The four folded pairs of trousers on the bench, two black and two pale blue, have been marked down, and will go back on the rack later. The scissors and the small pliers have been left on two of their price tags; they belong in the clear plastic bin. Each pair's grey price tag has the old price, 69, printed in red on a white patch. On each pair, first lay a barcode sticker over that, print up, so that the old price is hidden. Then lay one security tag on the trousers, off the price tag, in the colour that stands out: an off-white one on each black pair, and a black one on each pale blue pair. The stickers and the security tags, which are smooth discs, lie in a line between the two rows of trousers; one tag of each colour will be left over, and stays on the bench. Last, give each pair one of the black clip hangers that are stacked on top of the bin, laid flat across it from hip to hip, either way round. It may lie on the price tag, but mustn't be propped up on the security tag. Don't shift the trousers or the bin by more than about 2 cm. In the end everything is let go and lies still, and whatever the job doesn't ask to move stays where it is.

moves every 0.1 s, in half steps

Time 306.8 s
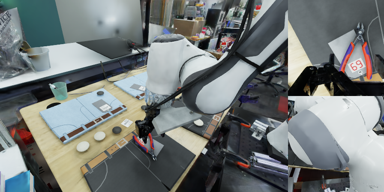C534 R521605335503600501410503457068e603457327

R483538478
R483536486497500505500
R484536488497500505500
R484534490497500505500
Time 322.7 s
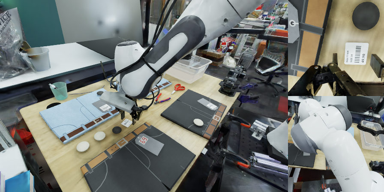C534 R496618371503600500413503550059e581482333

R486522499499502506500
R485516501498502508500
R485510501498502508500
R487506501498502508500
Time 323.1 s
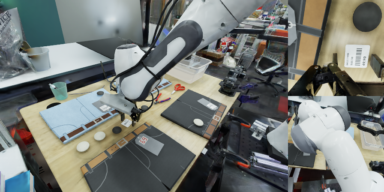C534 R495620371503600500413503550059e580483333

R488504499498502508500
R488504499498502508500
R488504499498502508500
R494504501
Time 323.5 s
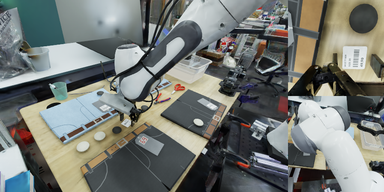C534 R494620370501600500414501551059e580483333

R498502502
hold
hold
hold
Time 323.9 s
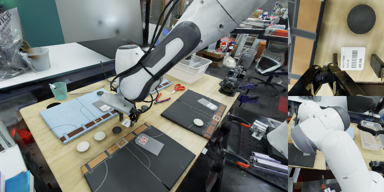C534 R493621371500600500414500551059e580484333

hold
R504500499
R504500499
hold
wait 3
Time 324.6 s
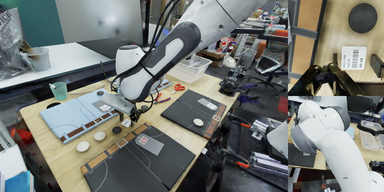C534 R494621371500600500414500551059e580484333

R500496498500500500460
R500496498500500500460
R500496498500500500460
R502496498500500498460
